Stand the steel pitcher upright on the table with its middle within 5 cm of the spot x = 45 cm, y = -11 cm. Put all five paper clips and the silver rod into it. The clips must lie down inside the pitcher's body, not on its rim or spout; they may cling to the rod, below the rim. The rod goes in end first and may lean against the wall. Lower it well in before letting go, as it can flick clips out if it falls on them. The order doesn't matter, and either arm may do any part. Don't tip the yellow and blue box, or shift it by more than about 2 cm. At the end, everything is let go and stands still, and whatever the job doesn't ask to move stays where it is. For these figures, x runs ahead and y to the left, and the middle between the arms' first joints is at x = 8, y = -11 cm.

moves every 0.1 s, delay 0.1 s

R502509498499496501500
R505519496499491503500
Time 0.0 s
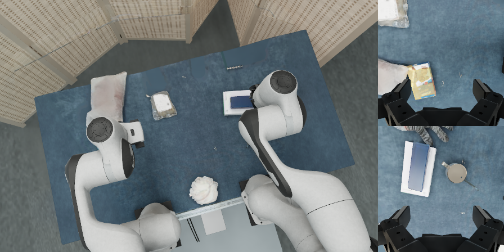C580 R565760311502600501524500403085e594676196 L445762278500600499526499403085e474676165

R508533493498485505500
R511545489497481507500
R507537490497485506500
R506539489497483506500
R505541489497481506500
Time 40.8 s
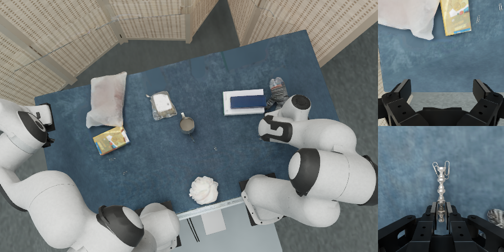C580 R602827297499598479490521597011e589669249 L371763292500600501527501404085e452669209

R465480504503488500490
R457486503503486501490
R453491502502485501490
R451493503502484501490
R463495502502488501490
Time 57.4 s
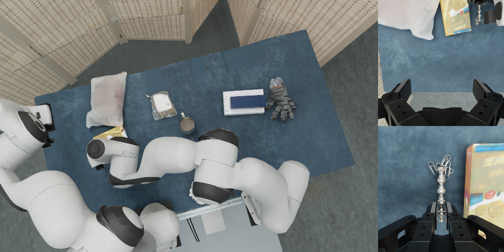C580 R422828273501600500458500591011e522703257 L371763292500600501527501404085e452669209

R505456501
R525450508502498494490
R543449516504498489490
R554457520506498487490
R560467523506498487490
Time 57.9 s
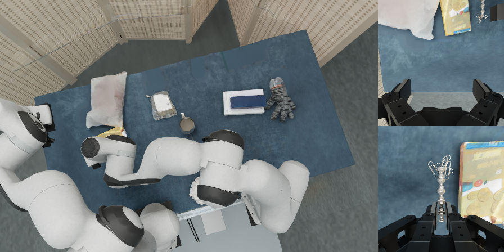C580 R425816275505600502458500591011e525698256 L371763292500600501527501404085e452669209

R561475524507498487490
R549483519506498490490
R548484520507497489490
R550483522508497489490
R555480525509497487490
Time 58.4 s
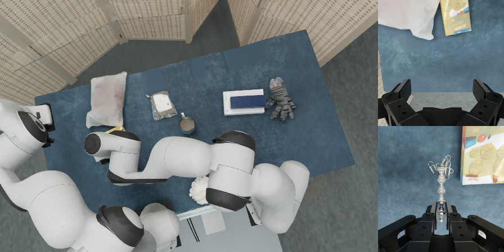C580 R439810280518598506459502591011e531692254 L371763292500600501527501404085e452669209

R545481521507497490490
R547479521507497490490
R549479522508497489490
R556478524509497487490
R546481520508497490490
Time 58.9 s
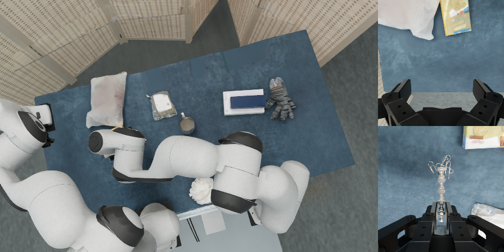C580 R451807286529595511459502591011e534689253 L371763292500600501527501404085e452669209

R547480521508497490490
R550479522508497489490
R555477524508498487490
R546480520507498490490
R546479521507497490490
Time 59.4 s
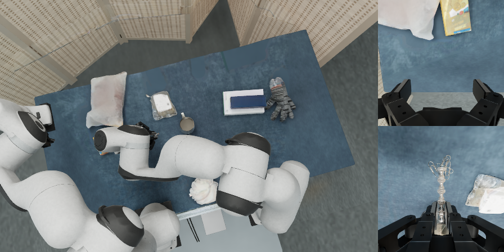C580 R466803292542589517459502591011e538685252 L371763292500600501527501404085e452669209

R549479522508497489490
R555477524508497487490
R546480520507497490490
R547479520507497490490
R549478522508497489490
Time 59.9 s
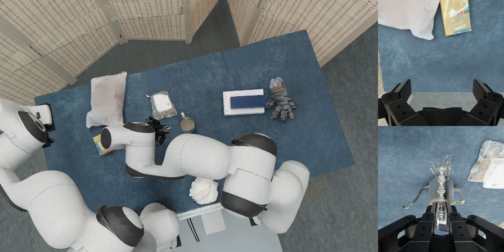C580 R478799298552583521460502591011e541683251 L371763292500600501527501404085e452669209

R552477523508497488490
R545479520507497490490
R542482518506497491490
R539483517506497491490
R537484516505497492490
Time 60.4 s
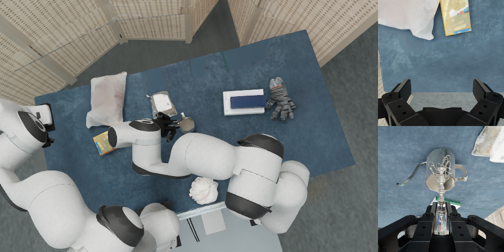C580 R490795303561575526459501591011e544681250 L371763292500600501527501404085e452669209

R534485515505497493490
R530486514505497494490
R527486513504497494490
R525486512504497495490
R524486511504497495490
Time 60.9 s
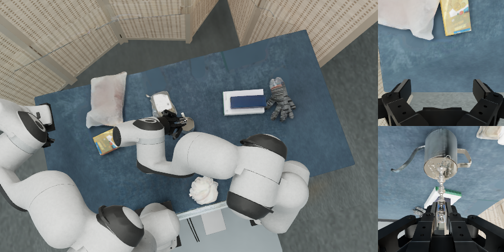C580 R496794306565571528459501591011e545680250 L371763292500600501527501404085e452669209

R524486512504497495490
R525486511504497495490
R522487510504497496490
R519487509503497497490
R517487508503498497490
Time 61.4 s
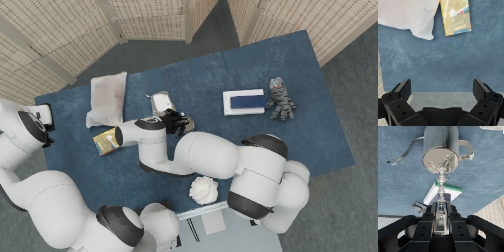C580 R499794307567568529459502591011e545680250 L371763292500600501527501404085e452669209

R516487508503498498490
R515488508503498498490
R515488508503497498490
R513489506502498498490
R509492502
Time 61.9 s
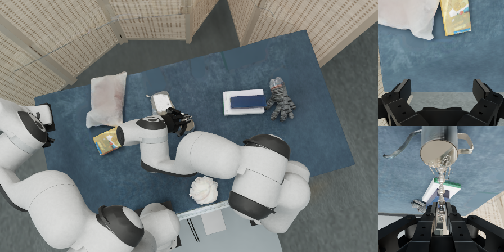C580 R502792309568567531458500591011e547679250 L371763292500600501527501404085e452669209

R504496500
hold
R498502499
R498503500
R498502501
